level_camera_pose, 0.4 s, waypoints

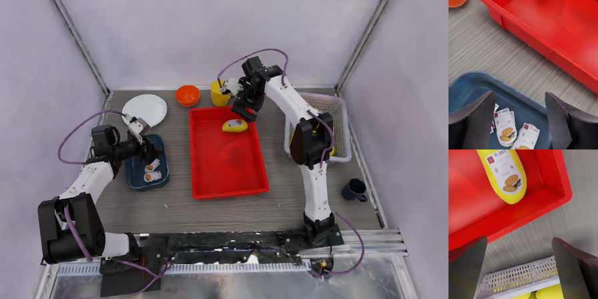R 105 770 655, -28 91 30, 31 -21 93, 76. L -249 772 492, 65 39 65, 71 -2 -70, 58. Camera 923, 0 85 52, 100 0 0
R526692414472591530531479593076 L438693373565539565571498430058

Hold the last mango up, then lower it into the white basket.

R507705415469594514487481597077 L438693373566537565570500429058
